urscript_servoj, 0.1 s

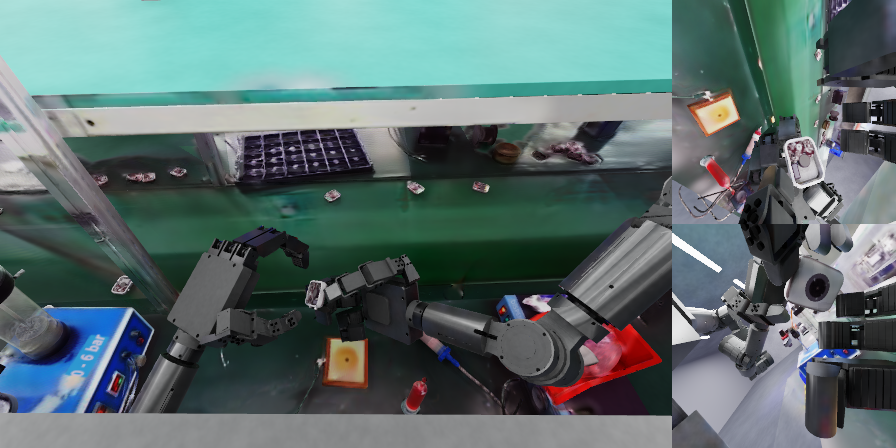R joints -20 81 126 105 -26 -58 56, 311 26 283, -25 90 36, -17 -40 90, 39, tips -58 -62 139, -72 -121 139, -35 -108 116, -6 -90 64. L joints -70 -74 -40 132 107 -25 65, 315 76 311, 11 -70 -70, 99 0 16, 67, tips -58 74 135, -70 148 128, -48 174 130, -11 105 32. Torso joints 88. Base. Camera 59 2 755, 66 1 -75, 0 -100 0
servoj([-0.3557, 1.4119, 2.1924, 1.8291, -0.4583, -1.0176, 0.9718]) # right
rq_move(175) # right
set_thumb([-0.058, -0.062, 0.139]) # right
set_index([-0.072, -0.121, 0.139]) # right
set_middle([-0.035, -0.108, 0.116]) # right
set_ring([-0.006, -0.090, 0.064]) # right
servoj([-1.2289, -1.2979, -0.6995, 2.3036, 1.8665, -0.4328, 1.1339]) # left
rq_move(123) # left
set_thumb([-0.058, 0.074, 0.135]) # left
set_index([-0.070, 0.148, 0.128]) # left
set_middle([-0.048, 0.174, 0.130]) # left
set_ring([-0.011, 0.105, 0.032]) # left
set_torso([0.088])
set_base([0.000, 0.000, 0.0000])

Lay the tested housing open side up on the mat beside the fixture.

servoj([-0.3633, 1.4185, 2.1926, 1.8205, -0.4583, -1.0177, 0.9729]) # right
rq_move(182) # right
set_thumb([-0.058, -0.062, 0.140]) # right
set_middle([-0.035, -0.109, 0.116]) # right
servoj([-1.2442, -1.2837, -0.6843, 2.2853, 1.8925, -0.4510, 1.1005]) # left
rq_move(121) # left
set_index([-0.071, 0.149, 0.128]) # left
set_base([0.000, 0.000, -0.0006])
